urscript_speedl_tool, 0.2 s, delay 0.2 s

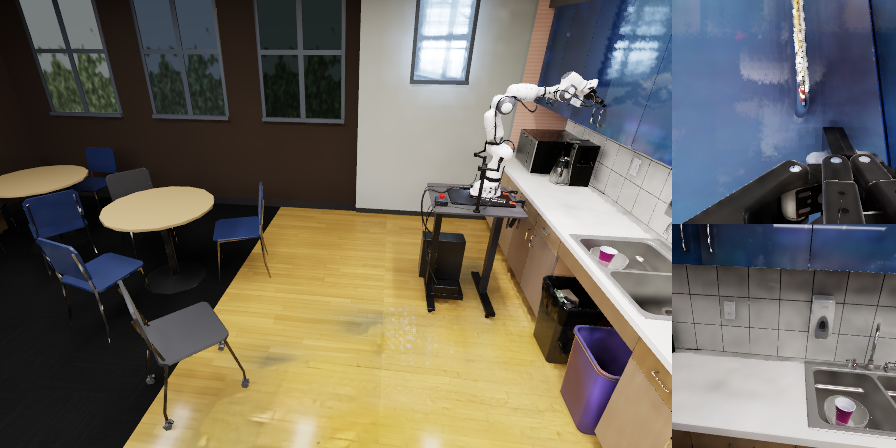R 1787 416 2577, 83 55 -8, 10 -2 99, 0. Camera 1165, 0 45 89, 100 0 0

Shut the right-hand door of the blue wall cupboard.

speedl(in_tool([0.023, 0.003, -0.016, -0.14, 0.02, 0.00]), a=5)
rq_move(255)
